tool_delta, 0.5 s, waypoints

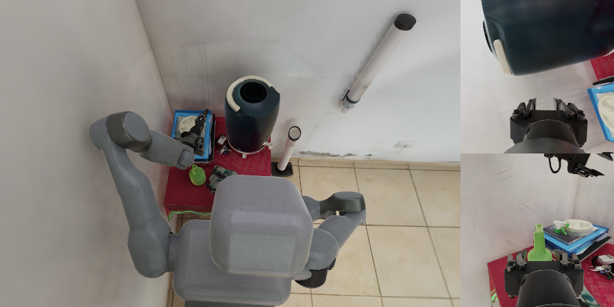R -109 1146 422, -76 31 57, 60 1 80, 64. L -116 964 680, 30 26 92, -26 95 -18, 40. Camera 1305, 0 90 44, 100 0 0

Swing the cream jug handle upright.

R500500500500500500501 L525415528514536495501
